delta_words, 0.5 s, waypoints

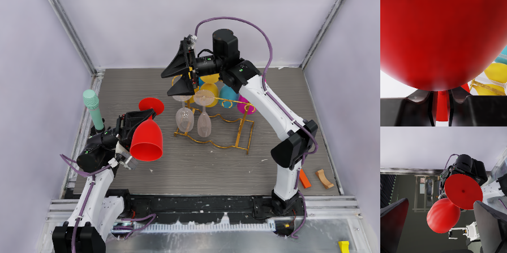R -75 520 446, -99 6 -16, 5 99 9, 86. L -127 562 360, 93 -32 19, 35 93 -15, 10. Camera 965, -2 87 50, 100 2 0

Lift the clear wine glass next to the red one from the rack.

R right 28 up 4 away 6 tipaway 11 cw 3 tipleft 1 open 1 L left 20 down 60 away 50 tipnear 14 ccw 6 tipright 7 close 10
